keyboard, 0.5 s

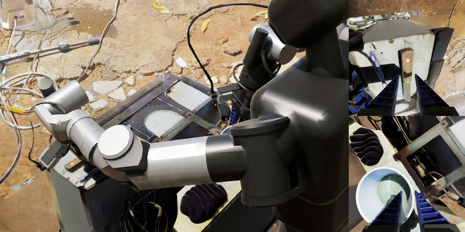R 167 987 1035, -35 90 -24, -32 12 94, 29. L -261 1038 994, 0 96 29, -71 -21 67, 37. Camera 1063, 0 67 75, 100 0 0

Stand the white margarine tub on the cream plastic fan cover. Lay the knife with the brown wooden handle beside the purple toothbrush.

R> d21 r64 w47 z11 L> d5 r80 s35 z6
